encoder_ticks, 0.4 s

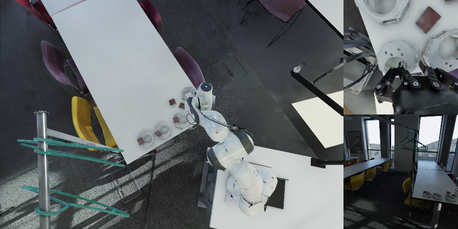R joints -28 45 -29 -104 32 140 71, 368 -528 30, 0 0 -100, 55 -84 0, 56. Camera 469 -36 1442, 6 -25 -97, -98 -22 0
1732,2554,1718,867,2413,3636,2860,56

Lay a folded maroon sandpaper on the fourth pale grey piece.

1739,2534,1709,858,2401,3625,2863,56
